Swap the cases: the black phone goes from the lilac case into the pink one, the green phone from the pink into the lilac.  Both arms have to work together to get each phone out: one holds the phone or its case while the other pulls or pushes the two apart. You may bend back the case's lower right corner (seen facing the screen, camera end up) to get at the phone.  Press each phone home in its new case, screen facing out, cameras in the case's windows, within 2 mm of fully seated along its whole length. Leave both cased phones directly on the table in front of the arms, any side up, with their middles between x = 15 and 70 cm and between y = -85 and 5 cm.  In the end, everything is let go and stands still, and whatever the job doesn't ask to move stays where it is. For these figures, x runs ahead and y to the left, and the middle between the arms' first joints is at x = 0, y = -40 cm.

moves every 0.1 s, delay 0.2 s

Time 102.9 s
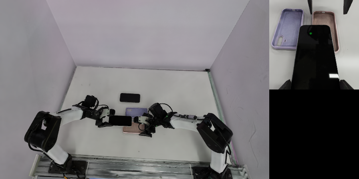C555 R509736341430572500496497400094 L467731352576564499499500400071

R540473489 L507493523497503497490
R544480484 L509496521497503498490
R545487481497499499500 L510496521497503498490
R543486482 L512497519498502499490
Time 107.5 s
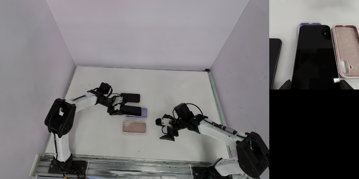C555 R538721331429571500496497400094 L483729369574567494494497400071

L509522504496496506490
L509521505498497505490
L509519507500497504490
L508518509501497504490
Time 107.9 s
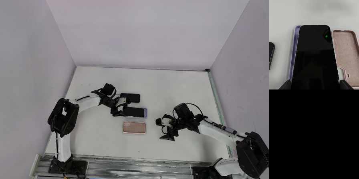C555 R538721331429571500496497400094 L488730367573568490495491401071

L507519510502497504490
L505518510502498504490
L503516511502498504490
L502514512502498503490
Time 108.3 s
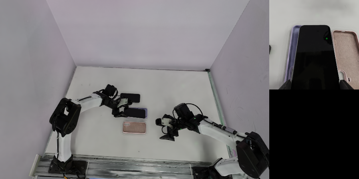C555 R538721331429571500496497400094 L490732366572568490496490401071

L502513513502498503490
L501513514502498503490
L501512515502498503490
L500513515502498504490
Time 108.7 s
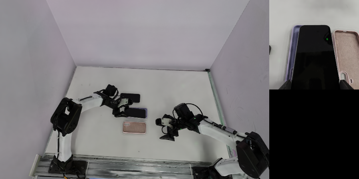C555 R538721331429571500496497400094 L491733367572568490496490401071

L500513513502498504490
L499513513501498504490
L498514512501498504490
L498514511501498504490
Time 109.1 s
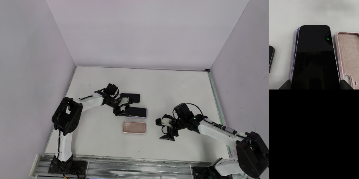C555 R538721331429571500496497400094 L492733369573568491496491400071

L498515508500499504490
L497515507500499504490
L497515507500499504490
L497514506500499504490
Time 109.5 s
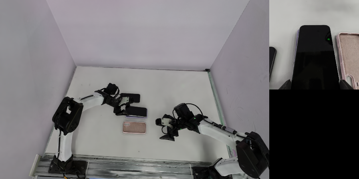C555 R538721331429571500496497400094 L492733370573568491496492400071

L497513506500499504490
L496509504501499504490
L497503503
L498500502
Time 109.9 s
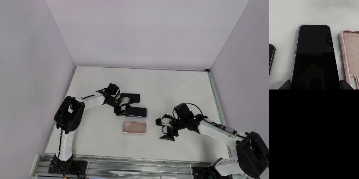C555 R538721331429571500496497400094 L492735370572569491496490401071

L499499501
hold
hold
hold
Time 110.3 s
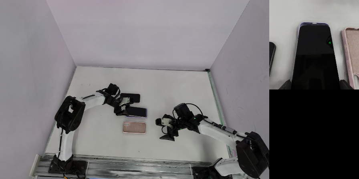C555 R538721331429571500496497400094 L492737371570571492497491400071

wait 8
L501499500501499500490
L503500499502499500490
L506501499503500500490
L509502499505500500490
L509504499506500498490
L509506499507500496490
L507508497505500494490
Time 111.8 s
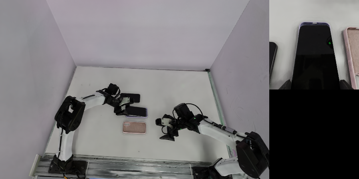C555 R538721331429571500496497400094 L492737372570571493497493400071

L506509497503500492490
L505511497502500490490
L504513497500500489490
L504512495499500490490
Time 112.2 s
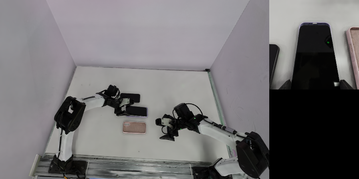C555 R538721331429571500496497400094 L493738372573568497497499400071

L503511495498501493490
L502510495497501494522
L502510495497501495522
L502510494496501496521
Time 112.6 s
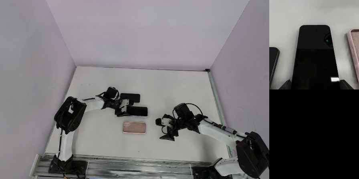C555 R538721331429571500496497400094 L494739372577564499497502400071

L500513492495501497500
L499514491494501499500
L498512492495501500500
L499507495497500500500
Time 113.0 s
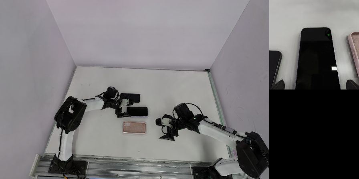C555 R538721331429571500496497400094 L495739372579561499497502400091

L500491498499500498500
L500480500500500497500
L500471501501500500500
L500463502501500504500
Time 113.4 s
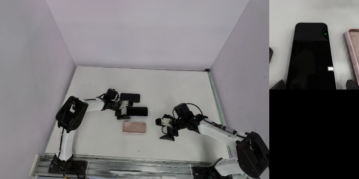C555 R538721331429571500496497400094 L494742370580561496496498400091

L504461502502500509500
L509461505504501513500
L516472504505501516460
L521485500504501518460
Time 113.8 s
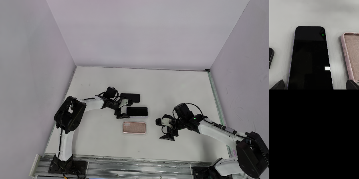C555 R538721331429571500496497400094 L494738370579561494497494400091

L524500496503501518460
L523512496502500518478
L512524498501498515484
L503529499501498513494
